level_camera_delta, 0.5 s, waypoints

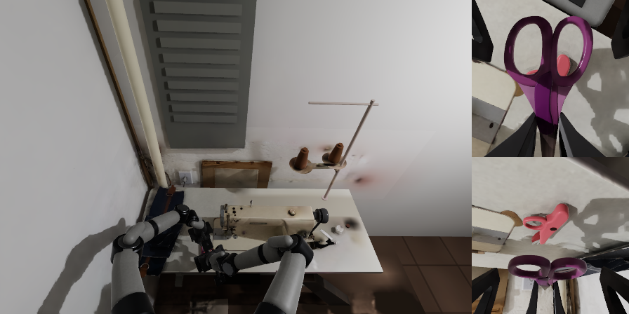R -91 1116 476, -30 78 55, -88 0 -48, 87. L -118 1119 536, 9 98 -18, -90 0 -44, 19. Camera 1207, 2 71 71, 100 -3 0

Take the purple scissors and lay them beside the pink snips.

R585458465488516496501 L476515505505516501481
